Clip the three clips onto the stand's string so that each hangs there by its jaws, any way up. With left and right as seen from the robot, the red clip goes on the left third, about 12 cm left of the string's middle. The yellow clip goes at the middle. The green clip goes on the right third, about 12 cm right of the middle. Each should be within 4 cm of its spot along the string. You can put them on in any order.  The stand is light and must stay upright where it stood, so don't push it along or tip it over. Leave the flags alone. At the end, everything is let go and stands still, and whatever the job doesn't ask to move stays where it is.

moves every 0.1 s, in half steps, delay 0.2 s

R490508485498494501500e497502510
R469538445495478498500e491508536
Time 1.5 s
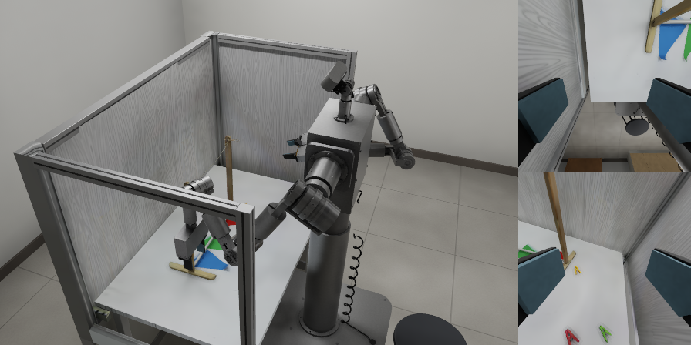C534 R534788718412535533525474593082e659766679 L445790537500600501537499593083e483764518

R453574398489458494500e481512570
R458608368487444488500e472512602
R487638367487440479500e462504619
R531664399490442470500e455492630
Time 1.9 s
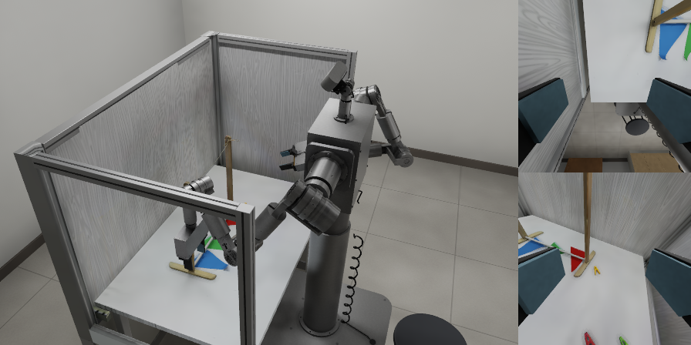C534 R526799701408539509501480598082e656768691 L445790536500600500537500593082e483764517

R571680452494450464500e453478631
R600680518501462459500e454464622
R609656573507476458500e458458605
R607626610511486463500e468454586
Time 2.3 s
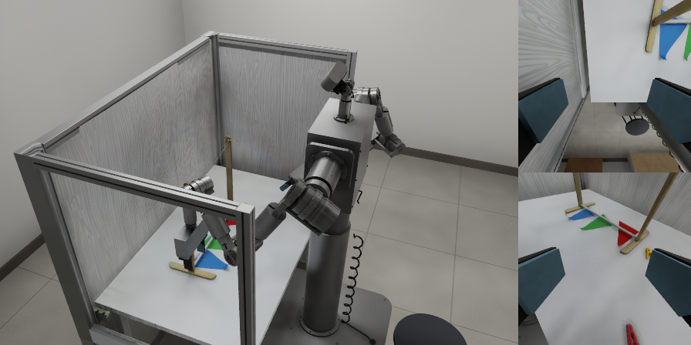C534 R535834682424557470459494591082e647765717 L445790536500600500537500593082e483764517

R583582611510494472500e476460564
R548542576509500484500e488474535
R520516533504500494500e497492510
R507504508
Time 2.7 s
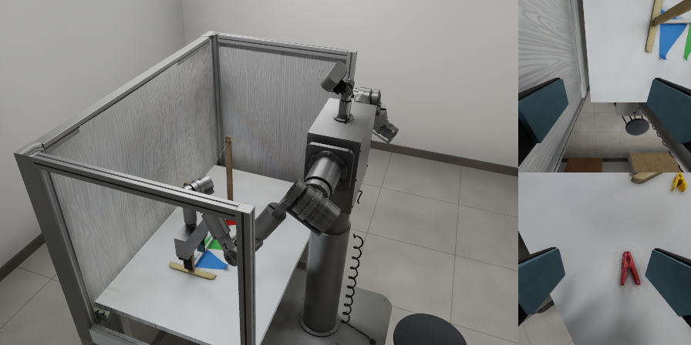C534 R554857700442575467450500587082e641758733 L445790536500600500537500593082e483764517

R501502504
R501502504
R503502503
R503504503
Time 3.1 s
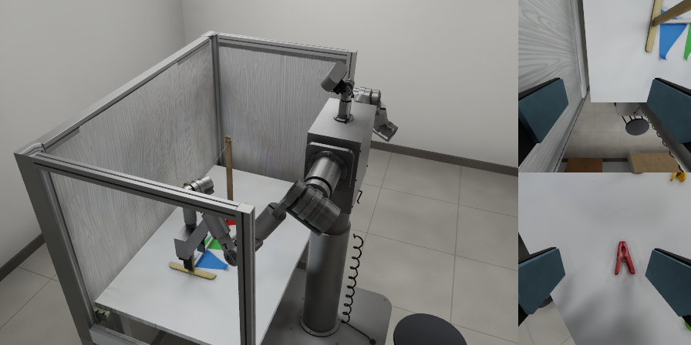C534 R556858703444576467450501587082e640756735 L445790536500600500537500593082e483764517

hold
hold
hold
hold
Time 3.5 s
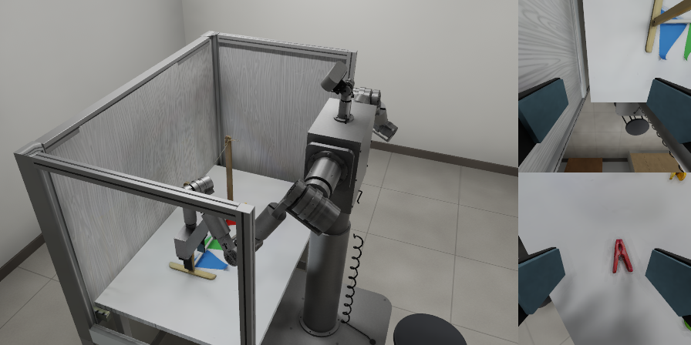C534 R556858704444577468450500587082e640757735 L445790536500600500537500593082e483764517

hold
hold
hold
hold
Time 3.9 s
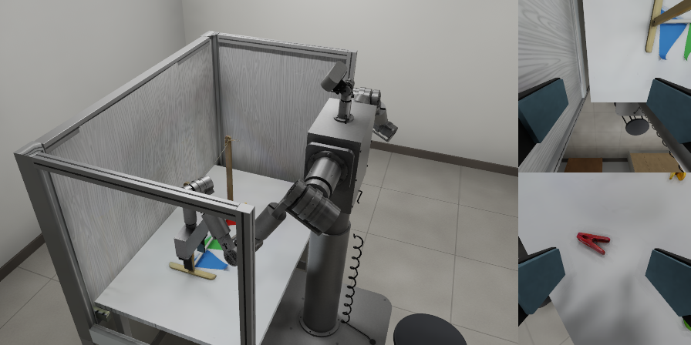C534 R556859704444577468450500587082e640757735 L445790536500600500537500593082e483764517

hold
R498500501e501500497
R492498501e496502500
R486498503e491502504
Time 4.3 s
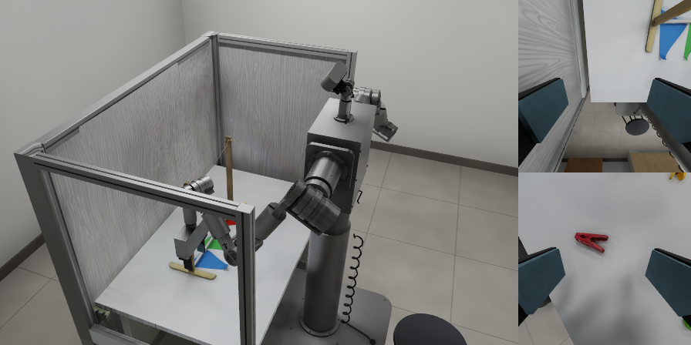C534 R556859704444577468450500587082e640757735 L445790536500600500537500593082e483764517

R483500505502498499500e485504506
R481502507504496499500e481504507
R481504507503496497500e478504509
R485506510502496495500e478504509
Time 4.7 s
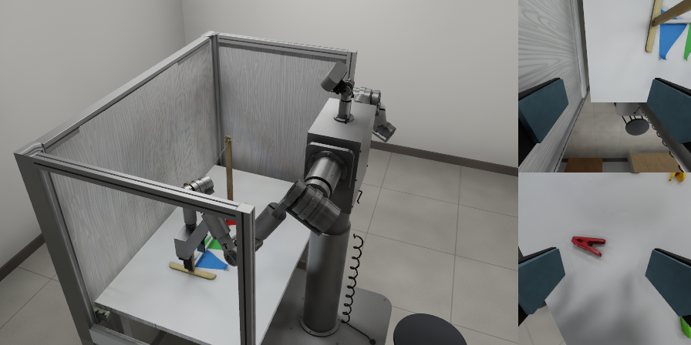C534 R553859704445577468450500586082e638757735 L445790536500600500537500593082e483764517

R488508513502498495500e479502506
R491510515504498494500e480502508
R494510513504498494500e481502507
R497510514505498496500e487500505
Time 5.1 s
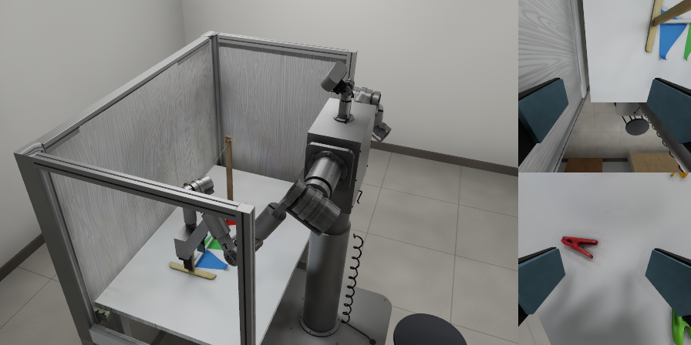C534 R550860706449580468448501585082e633758737 L445790536500600500537500593082e483764517

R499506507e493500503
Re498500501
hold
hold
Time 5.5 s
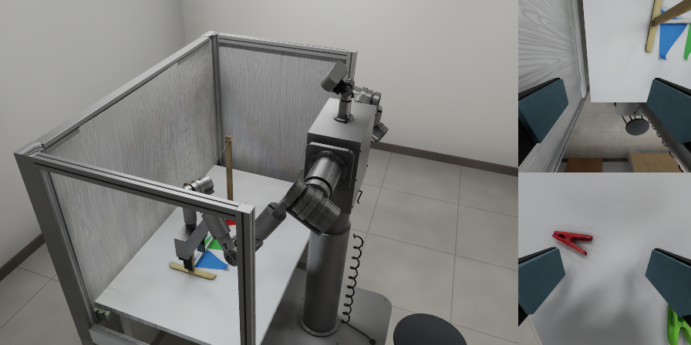C534 R550862708451581469447500585082e631758738 L445790536500600500537500593082e483764517

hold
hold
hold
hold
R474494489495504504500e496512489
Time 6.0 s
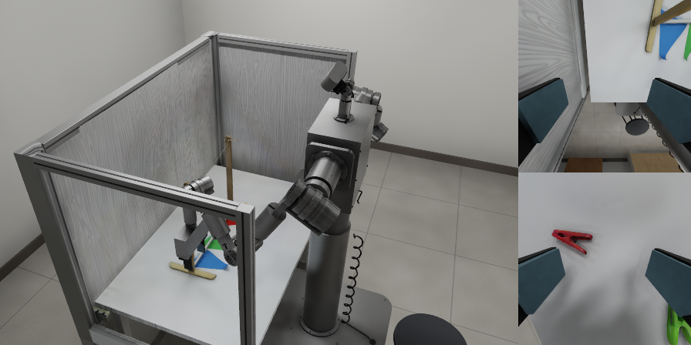C534 R550862708451582469447500585082e630758738 L445790536500600500537500593082e483764517

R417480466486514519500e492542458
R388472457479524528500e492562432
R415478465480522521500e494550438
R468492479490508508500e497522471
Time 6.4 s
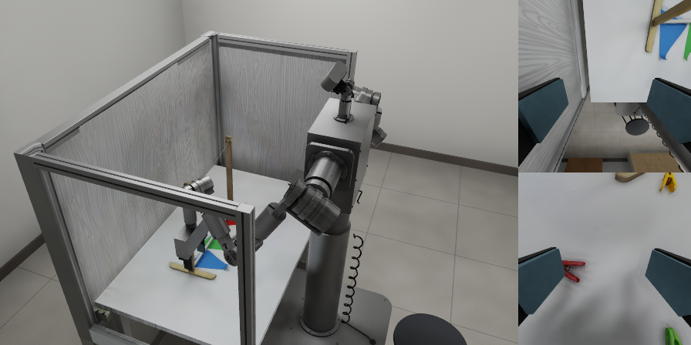C534 R538858705441574468453501588082e629763733 L445790536500600500537500593082e483764517

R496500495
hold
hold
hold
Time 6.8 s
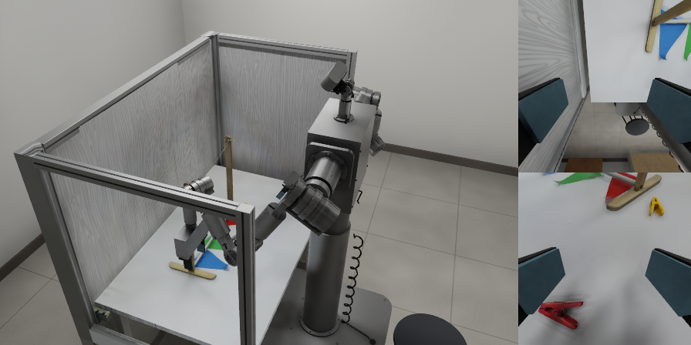C534 R530857702434568468459504591082e629768727 L445790536500600500537500593082e483764517

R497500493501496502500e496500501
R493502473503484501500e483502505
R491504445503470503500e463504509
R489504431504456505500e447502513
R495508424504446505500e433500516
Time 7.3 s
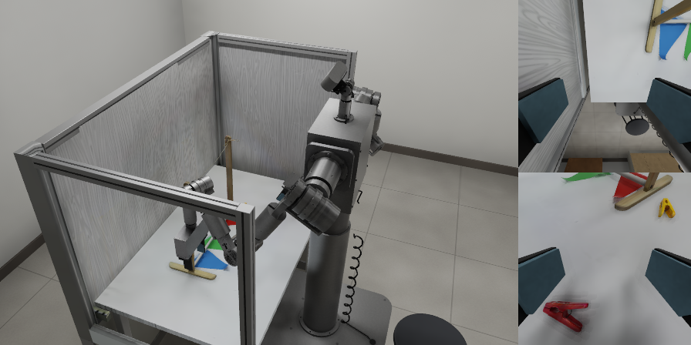C534 R531857697437568463451502587082e626768727 L445790536500600500537500593082e483764517

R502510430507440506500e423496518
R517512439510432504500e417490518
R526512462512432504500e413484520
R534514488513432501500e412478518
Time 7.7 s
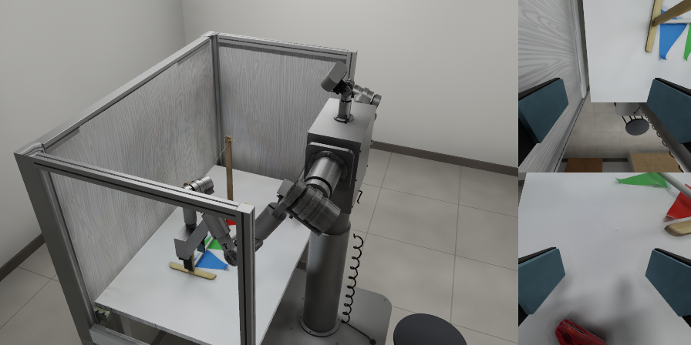C534 R532859681456568442419497558082e611768731 L445790536500600500537500593082e483764517

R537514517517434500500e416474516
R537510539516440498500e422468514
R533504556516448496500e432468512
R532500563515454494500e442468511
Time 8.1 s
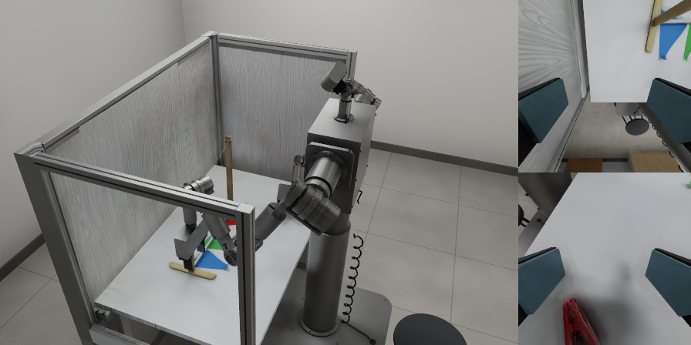C534 R541862680489575434401494510082e594763734 L445790536500600500537500593082e483764517

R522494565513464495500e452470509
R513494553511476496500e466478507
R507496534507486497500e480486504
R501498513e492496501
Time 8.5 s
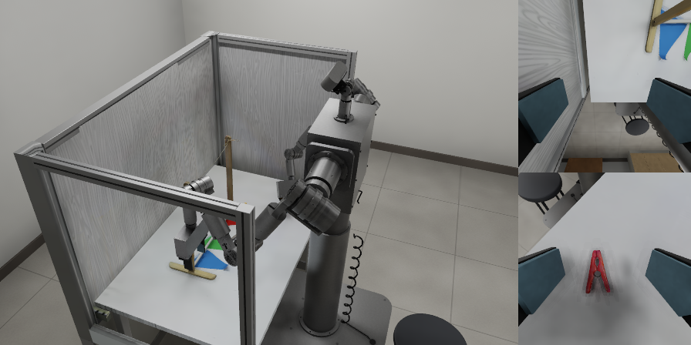C534 R547862692512581442402499478082e582757736 L445790536500600500537500593082e483764517

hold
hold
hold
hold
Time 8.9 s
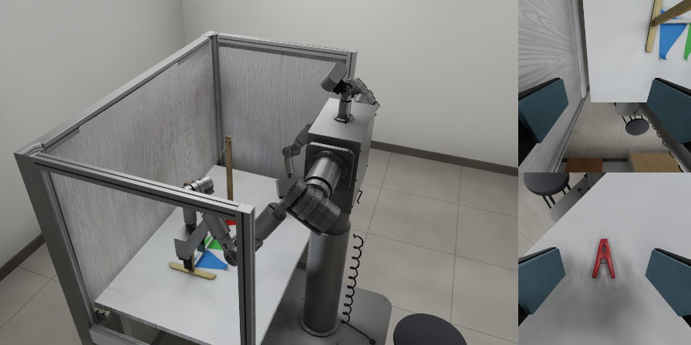C534 R548862695515582444403500474082e580756737 L445790536500600500537500593082e483764517

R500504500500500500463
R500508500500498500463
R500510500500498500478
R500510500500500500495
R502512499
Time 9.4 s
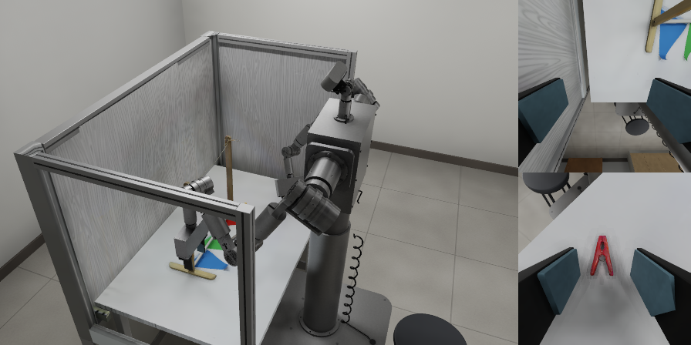C534 R547863696515582445404499474050e579756736 L445790536500600500537500593082e483764517

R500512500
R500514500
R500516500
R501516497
